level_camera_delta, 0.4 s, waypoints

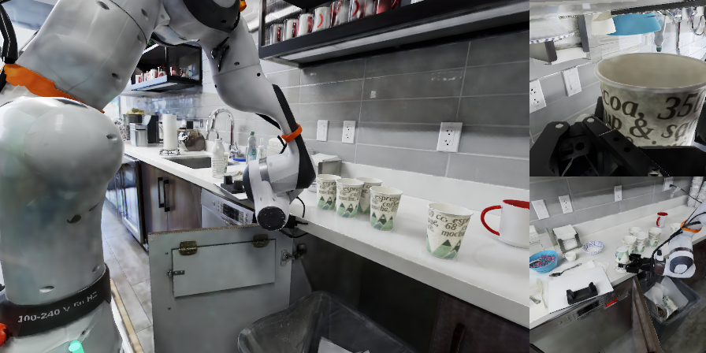R 51 213 919, 8 -3 100, -99 -10 8, 75. Camera 297, 1 21 98, 100 -3 0

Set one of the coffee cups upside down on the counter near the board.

R502524508499499488500
